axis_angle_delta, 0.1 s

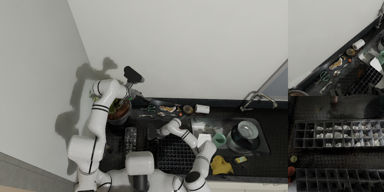R 327 -45 79, 0 39 -92, 100 3 1, 43. L 407 3 528, 42 -40 -81, -69 -72 0, 62. Camera -91 -10 1283, 56 2 -83, 3 -100 0

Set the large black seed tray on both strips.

right position: 0.1 -0.1 1.0; rotation: -0.59 -0.77 0.25 0.1; gripper: 4.2
left position: 0.0 0.0 0.0
